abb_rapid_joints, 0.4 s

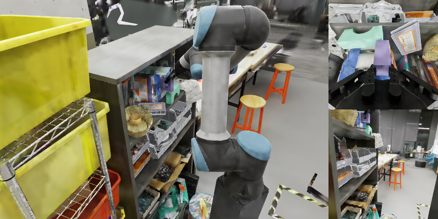R joints -207 -70 110 -153 -56 127, 672 -42 164, 54 35 -76, -53 84 0, 27. Camera -353 534 721, 74 -39 -54, -47 -88 0
MoveAbsJ [-207.3,-69.9,110.2,-153.1,-56.3,127.5], vmax, fine, tool0;
g_MoveTo 27.0;

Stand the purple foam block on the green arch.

MoveAbsJ [-209.0,-67.7,106.8,-150.8,-55.6,125.5], vmax, fine, tool0;
g_MoveTo 0.1;
